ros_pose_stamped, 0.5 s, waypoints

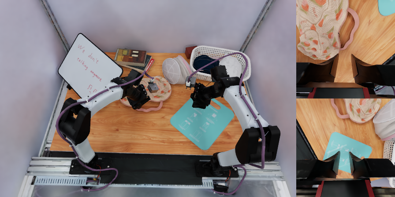R 288 -201 156, 21 58 -78, 94 -33 1, 33. L 313 83 92, 24 -38 -89, -90 -44 -6, 41. Camera -172 12 955, 51 2 -86, 2 -100 -1
right_pose: {position: {x: 0.2878, y: -0.2013, z: 0.1556}, orientation: {x: -0.771, y: -0.546, z: -0.270, w: 0.188}}
right_gripper: {position: 0.0335}
left_pose: {position: {x: 0.3130, y: 0.0835, z: 0.0917}, orientation: {x: 0.823, y: -0.519, z: 0.209, w: 0.098}}
left_gripper: {position: 0.0406}

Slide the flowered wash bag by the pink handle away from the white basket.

right_pose: {position: {x: 0.2880, y: -0.1910, z: 0.1500}, orientation: {x: -0.717, y: -0.626, z: -0.226, w: 0.208}}
right_gripper: {position: 0.0278}
left_pose: {position: {x: 0.3138, y: 0.0508, z: 0.0798}, orientation: {x: 0.781, y: -0.595, z: 0.153, w: 0.114}}
left_gripper: {position: 0.0357}
